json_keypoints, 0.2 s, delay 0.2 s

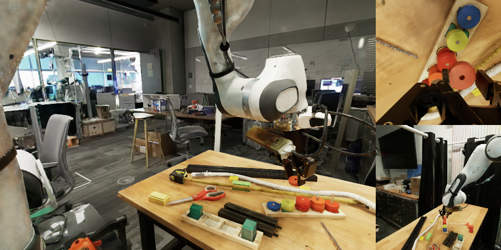R 640 -85 112, 26 -4 -97, 39 92 6, 35. Camera 58 -301 387, 64 74 -20, 76 -65 -2
{"arm": {"points": [609.8, -79.5, 227.6, 629.7, -110.4, 110.1, 651.2, -59.3, 113.4]}}

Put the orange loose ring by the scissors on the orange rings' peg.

{"arm": {"points": [642.1, -115.6, 211.9, 667.6, -129.2, 95.0, 676.3, -111.2, 96.6]}}
